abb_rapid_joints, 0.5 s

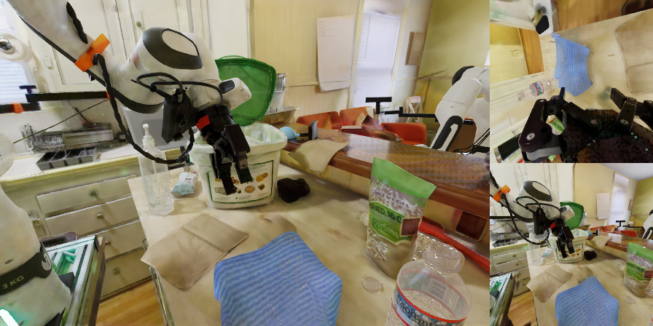R joints 6 -17 -8 -146 -50 123 25, 431 -142 175, 6 -61 -79, -4 79 -61, 89. Camera 285 -506 371, 38 86 -34, 91 -41 -4
MoveAbsJ [5.9,-16.9,-7.8,-146.2,-49.6,123.2,24.8], vmax, fine, tool0;
g_MoveTo 89.0;

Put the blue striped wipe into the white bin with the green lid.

MoveAbsJ [2.8,-13.7,-6.5,-151.5,-66.5,126.3,36.1], vmax, fine, tool0;
